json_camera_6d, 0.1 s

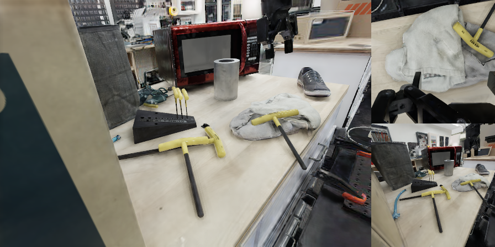R 271 -194 517, 23 93 29, -83 34 -45, 87. Camera 294, -8 -87 -48
{"arm": {"position": [0.271, -0.194, 0.517], "rotation": [0.517, 0.142, -0.844, -0.825, 0.344, -0.448], "gripper": 0.087}}

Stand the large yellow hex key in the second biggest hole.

{"arm": {"position": [0.260, -0.175, 0.514], "rotation": [0.326, 0.064, -0.943, -0.922, 0.243, -0.302], "gripper": 0.088}}
